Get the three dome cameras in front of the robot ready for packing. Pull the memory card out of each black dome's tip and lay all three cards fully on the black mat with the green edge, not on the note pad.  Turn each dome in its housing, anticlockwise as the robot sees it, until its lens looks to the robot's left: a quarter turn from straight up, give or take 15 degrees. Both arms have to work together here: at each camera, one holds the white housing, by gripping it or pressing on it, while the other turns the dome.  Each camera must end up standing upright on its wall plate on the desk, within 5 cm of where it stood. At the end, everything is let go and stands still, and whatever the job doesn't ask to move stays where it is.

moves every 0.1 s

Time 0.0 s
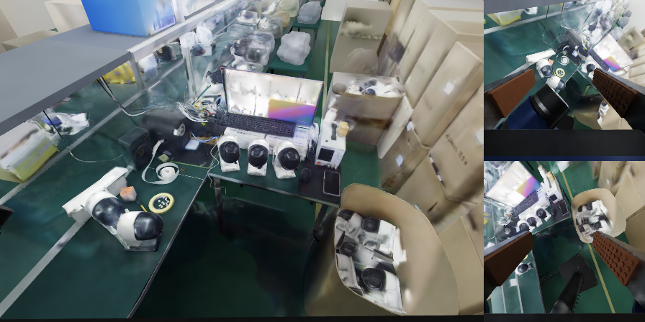C545 R616573321496583556577538449076 L376575314504567574584457534076 E500545

B505499500
B510498500
B515497500
B518497500
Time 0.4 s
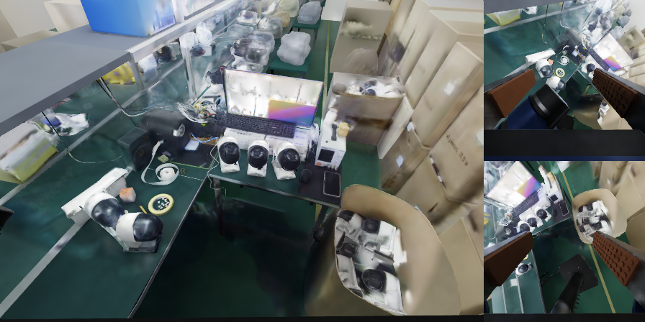C544 R613572322496583556577539449076 L374575317504567574584458533076 E500545

B519496501
B519496501
B519496500
B519496500
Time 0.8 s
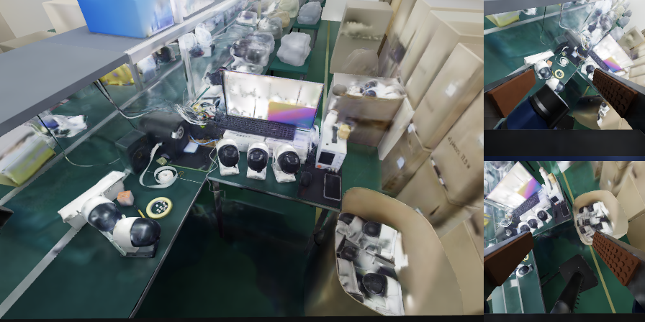C545 R615573324495583556577539450076 L375576316503567574584458535076 E500545

B519496501
B519496501
B519496500
B519496501
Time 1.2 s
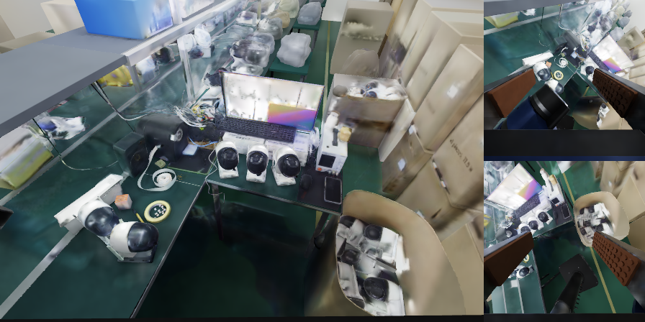C544 R616572323496583556576539448076 L377574319505567574584458533076 E500545

B519496501
B519496501
B519496500
B519496500
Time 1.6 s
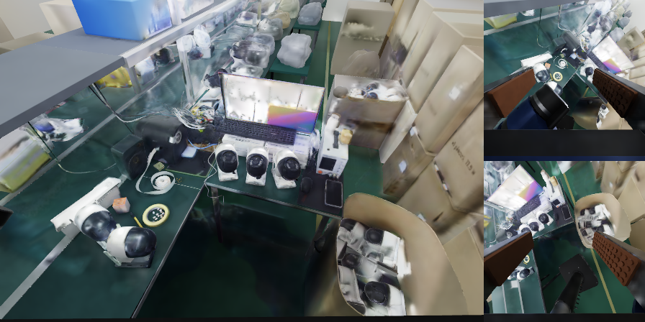C544 R617573324496583556577539449076 L377575318504567574584458534076 E500545

B519496501
B519496501
B519496501
B518496501
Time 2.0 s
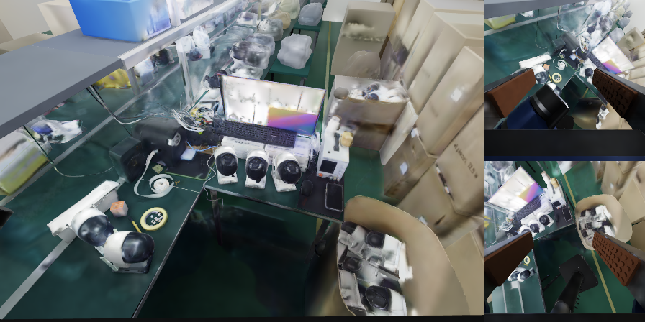C545 R616573321496583556577539449076 L376575316504567574584458533076 E500545

B518496500
B518496500
B519496501
B519496501
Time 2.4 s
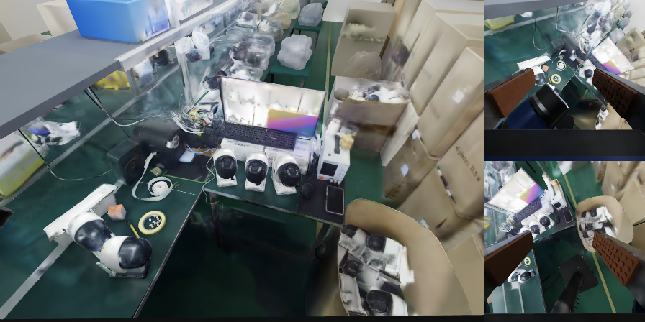C545 R616573319497583556576539448076 L376575317505567574585458532076 E500545

B519496501
B519496501
B519496501
B519497500
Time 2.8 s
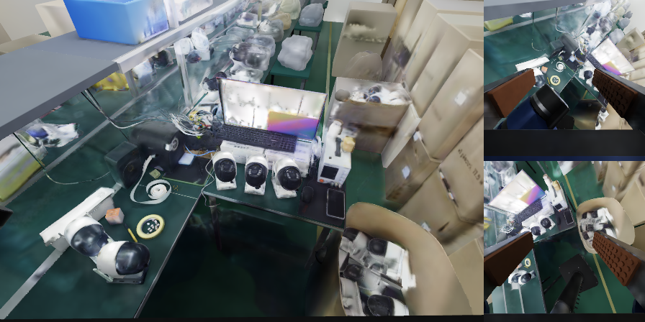C544 R619573323496583556577539449076 L379575317504567574584458534076 E500545

B519497500
B519496501
B519496501
B519496501
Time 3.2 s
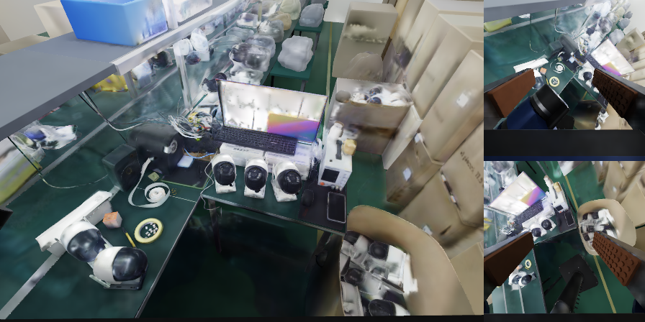C545 R615572320496583556576539448076 L376574317505567574584458533076 E500545

B519496501
B519496501
B519496501
B519496500
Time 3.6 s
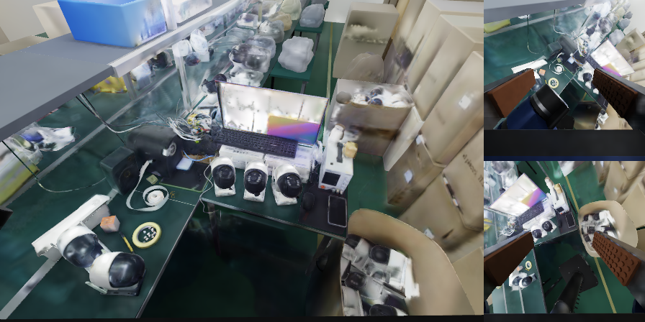C545 R616571325496583556576539448076 L376573321505567574584458533076 E500545

B519496500
B519496501
B519496501
B519496501
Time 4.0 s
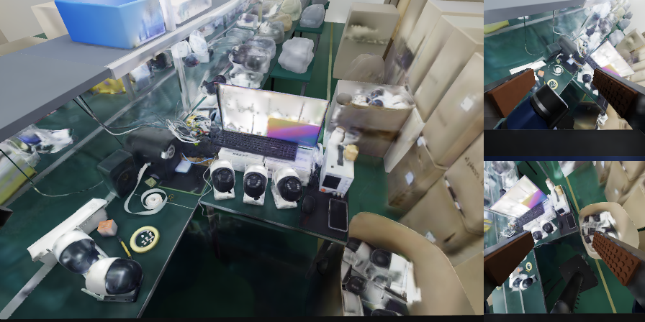C545 R617572319497583556576539448076 L378574317505567574585458532076 E500545

B519496501
B519496500
B519496500
B519496501
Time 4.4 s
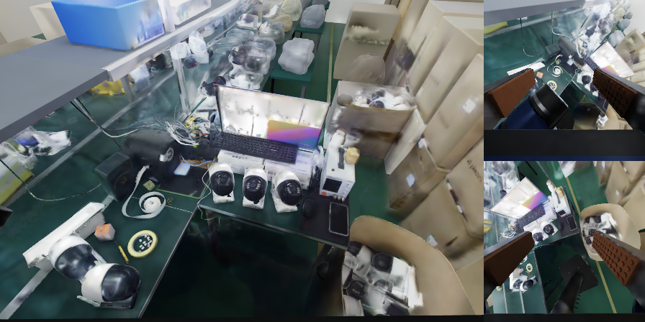C545 R617576319496583556576539448076 L378578316505567574584458533076 E500545

B519496501
B519496501
B519496500
B519496501
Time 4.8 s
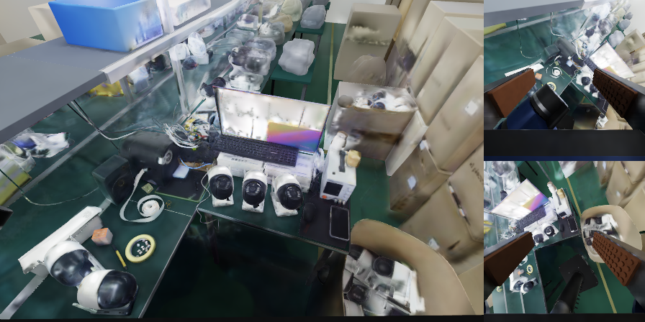C544 R616572323496583556576539448076 L376574319505567574584458533076 E500545

B519496501
B519496500
B519496501
B519496501
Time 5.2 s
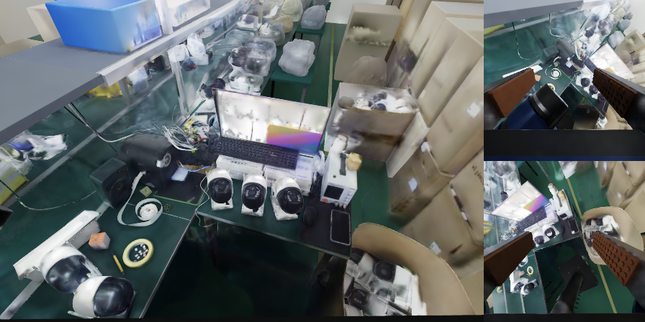C545 R614570318496583556577539448076 L375572314505567574584458533076 E500545

B519496501
B519496501
B519496501
B519496500
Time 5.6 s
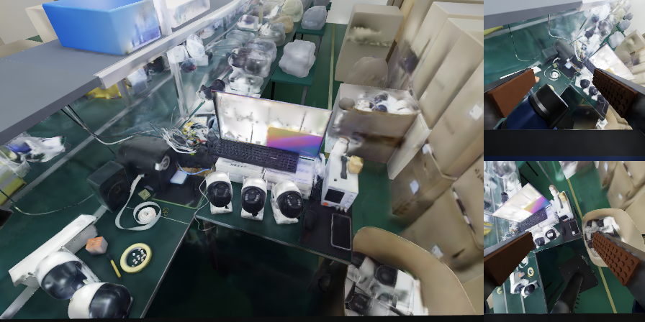C545 R616573321496583556576539448076 L376575317505567574584458533076 E500545

B519496500
B519496501
B519496501
B518496501
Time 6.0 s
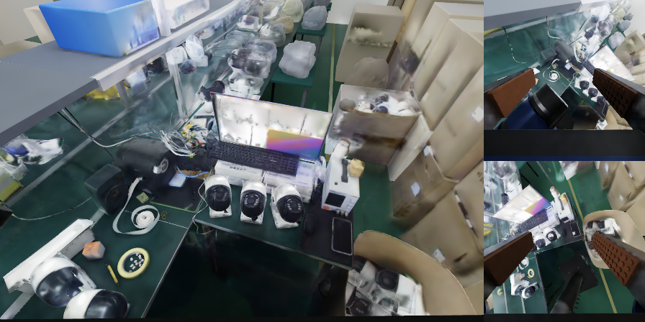C543 R616570320497583556576539447076 L376573319506567574585458532076 E500545

B518496500
B518497500
B519497501
B519496501
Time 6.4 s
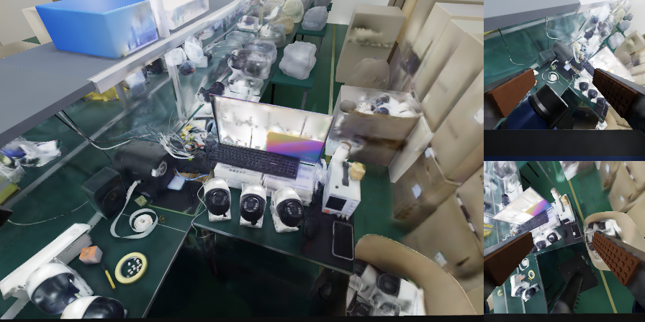C544 R613570322496583556576539448076 L373572318505567574584458533076 E500545

B519496501
B519496501
B519496501
B519496500
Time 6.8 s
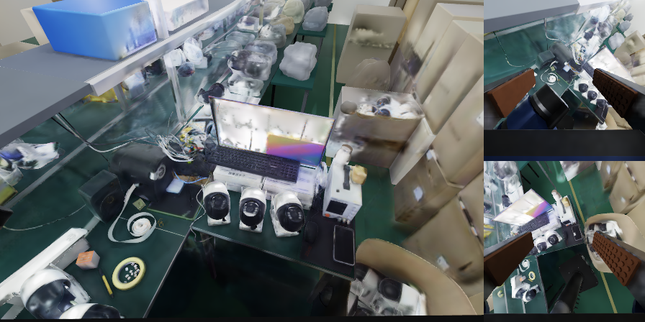C544 R616570321496583556576539448076 L377573318505567574584458533076 E500545

B519496500
B519496501
B519496501
B519496501
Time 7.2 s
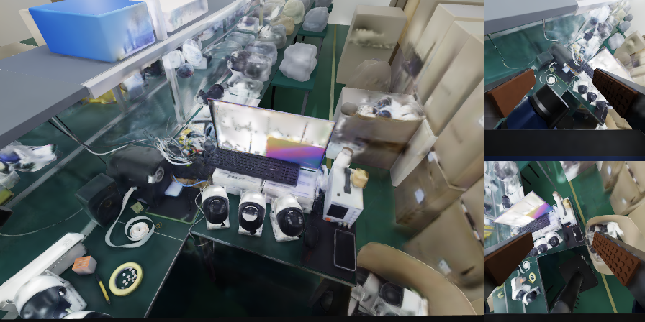C545 R619572321496583556576539448076 L380575317505567574584458533076 E500545

B519496501
B519496500
B519496500
B519496501
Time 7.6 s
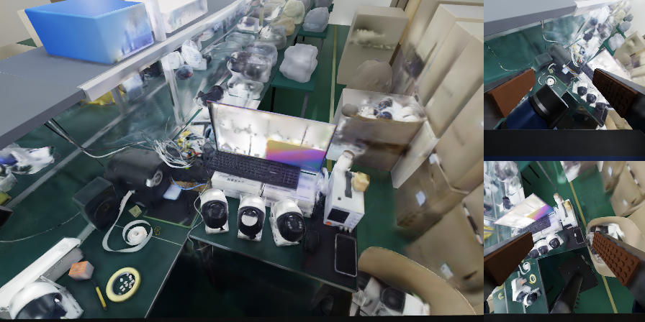C545 R615572322496583556576539448076 L376574319505567574584458533076 E500545

B519496501
B519496501
B519496501
B519496501
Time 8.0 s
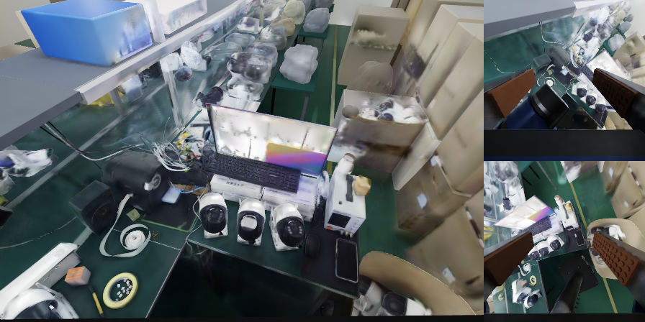C544 R614571321496583556576539448076 L374573318505567574584458533076 E500545

B519496501
B519496501
B519496500
B519496500
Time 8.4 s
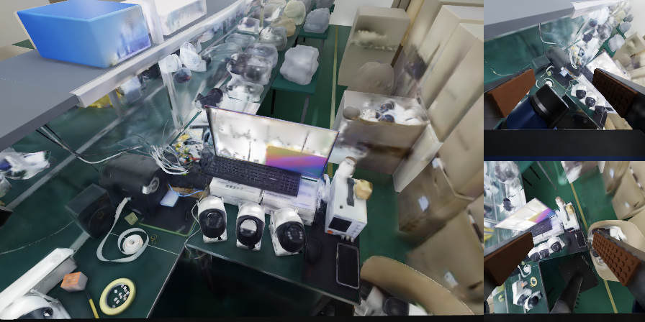C544 R616573322496583556577539449076 L377575317504567574584458533076 E500545

B519496500
B519496501
B519496501
B519496501
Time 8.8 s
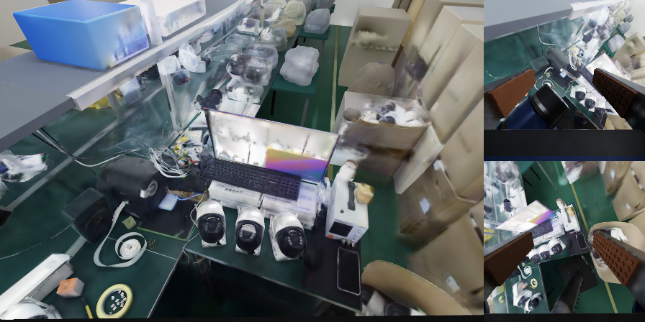C545 R614568322496583556577539449076 L374571317505567574584458533076 E500545

B514497501
B509498500
hold
hold
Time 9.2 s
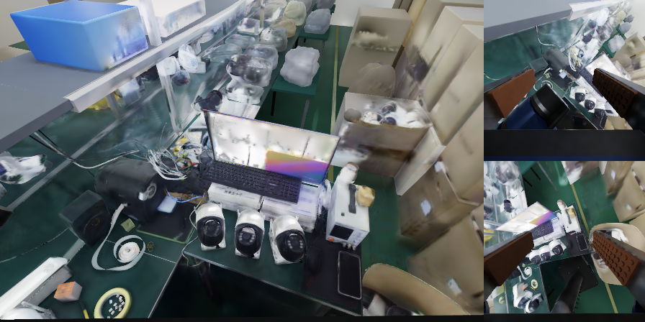C544 R615571322497583556576539447076 L375573321506567574585458532076 E500545

hold
hold
L499500500
R500501500 L499499500
R499501501 L499498501501499501500
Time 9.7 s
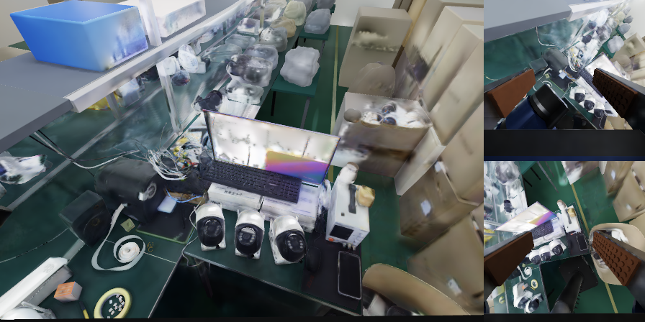C544 R615571322497583556576539447076 L375573321506567574585457532076 E500545

hold
hold
hold
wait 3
R499502501499502501500 L496497501500499502500
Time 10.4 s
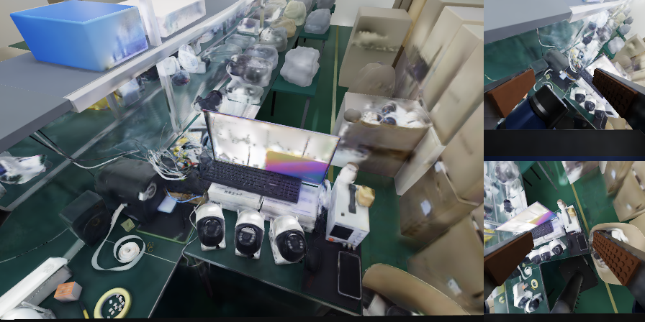C544 R615572322497583556575539447076 L375572322504566575585458532076 E500545

R498503502498503501500 L493494502501498504500
R498504503498504501500 L489492502501496506500
R497505504498504501500 L487488503502495507500
R495508505497505501500 L486486504502495509500
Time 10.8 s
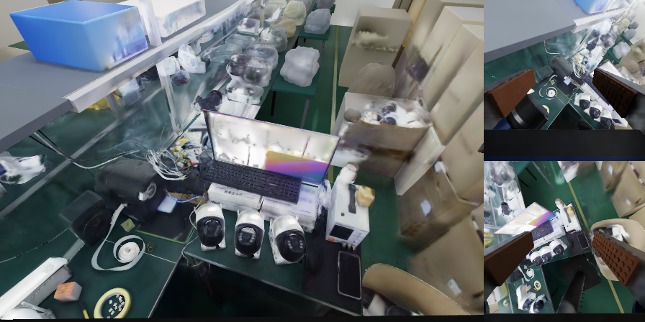C544 R613573324498584554571539441076 L370568323494564577586464536076 E500545

R494509505497506502500 L487482506503495510500
R493511506496506502500 L492482508502495512495
R492513508496507503500 L497482511502496514495
R491516508495508503500 L504490512499498514494
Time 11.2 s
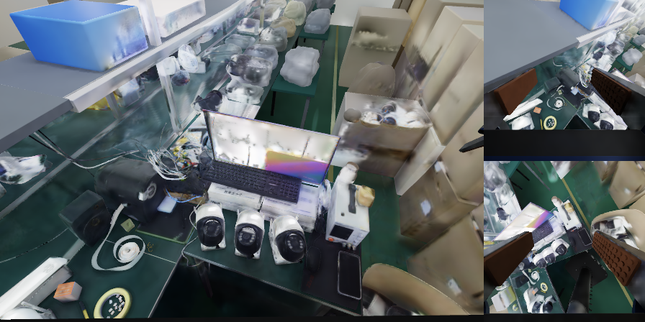C544 R609578327499587549562539432076 L368560328479558579588477541072 E500545

R490518508495508503500 L510495515498499513500
R488520509495508504500 L516505516497500513500
R487521509494509505500 L520513517495501511500
R487522508494509505500 L522522517494503510494
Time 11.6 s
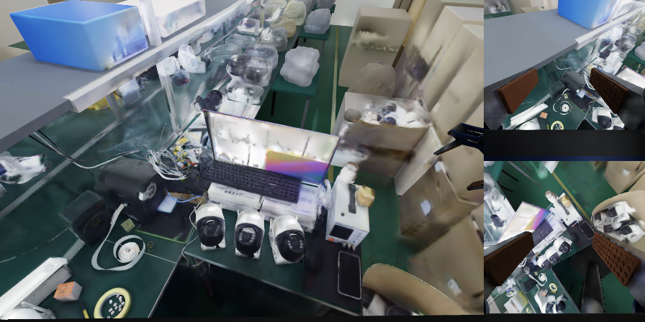C544 R604585331499590543550538422076 L376562335471557576591492541070 E500545

R486523508495508504500 L523529517494504509494
R485525509495508505500 L523535516494504508493
R484527509494509506500 L524539516494505507500
R484528508494509506500 L526543515494507506495
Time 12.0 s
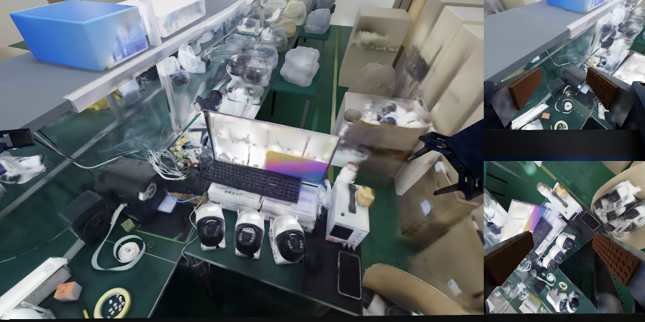C544 R597595336496593537535536413076 L386576342470560574594503535062 E500545

R483528508495509506500 L527545514495508506500
R482529508495509507500 L528545512496509504494
R482529508495509507500 L531545512497510503500
R482529508495509507500 L532544511498510502495
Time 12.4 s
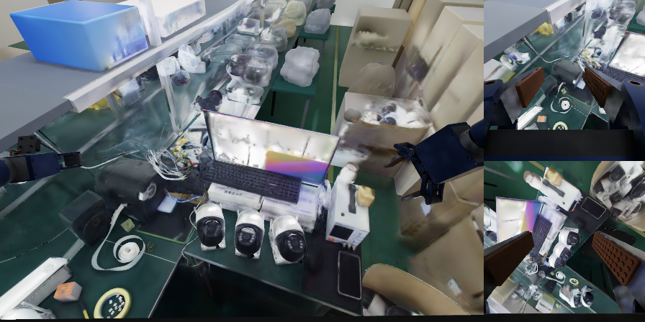C544 R589607340490594532518533407076 L399594349477561576597509523056 E500545

R482529508495508507500 L535543509498510501500
R482530508495509507500 L537541508499510499495
R482530508496509508500 L540539508500511499500
R482529508496508508500 L541537507500511498494
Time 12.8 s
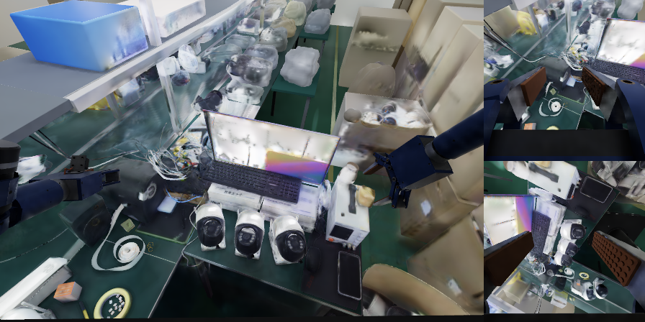C544 R581618345483594528501529404076 L415609353490561579599507508051 E500545

R483529508495509508500 L542536506501511497500
R482530508496509508500 L543534505502509496494
R482530508496509507500 L544533503502508496500
R483530508496509508500 L545534502502507496494
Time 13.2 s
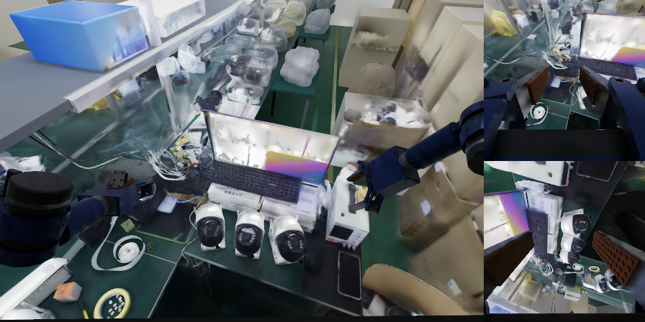C544 R573630349475593526484523404076 L433622357504558582600501495045 E500545

R482529509497508508500 L544535501501506496500
R484530509497508508500 L531543493497503499500
R483530509496509508500 L517550486494501501500
R485530509496509508500 L514552484494500501500
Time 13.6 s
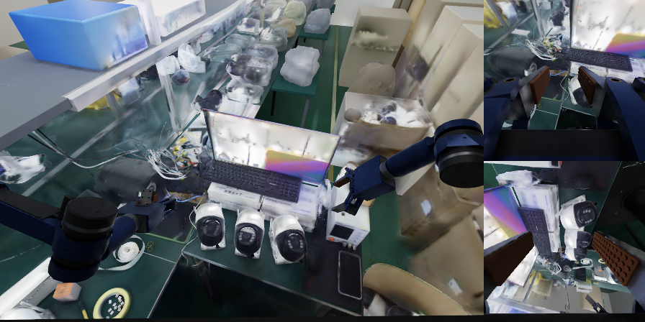C544 R566640354467591526469516406076 L444639354507561579600499491042 E500545

R484531511498508509500 L514553486495499501500
R485531511498508509500 L516553487495498502494
R485532511498508509500 L517553487495498502494
R486531510498507508500 L520550487496499502493
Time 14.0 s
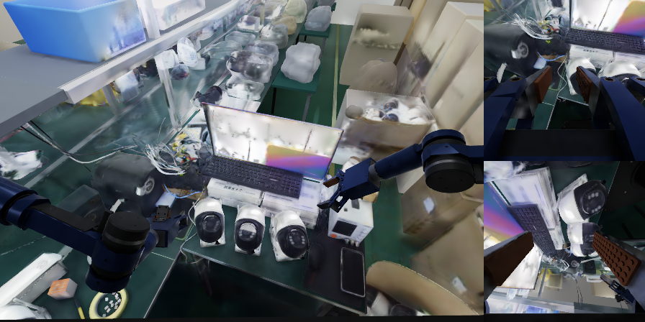C545 R561645357457586528458508410076 L452653344502567574600502496036 E500545

R488531510498507508500 L522551488497499502500
R490526508498506507500 L525549489498499502500
R493522507499504506500 L528548490499499503500
R495515505500503504500 L533545490500499503495
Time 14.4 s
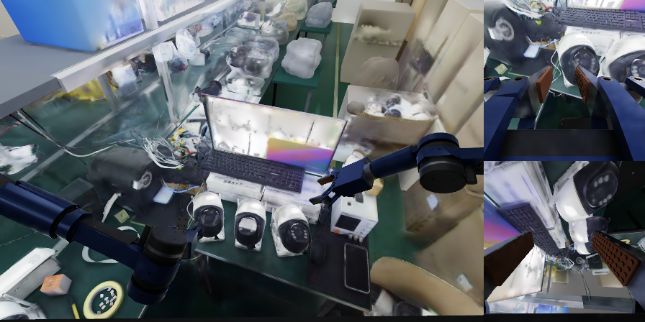C545 R556647360452582530449502414076 L462666342499569573600506496033 E500545

R497510503 L536542489500499503495
R499505502 L539537489501499502494
R500502501 L540532489502499502500
L536524490
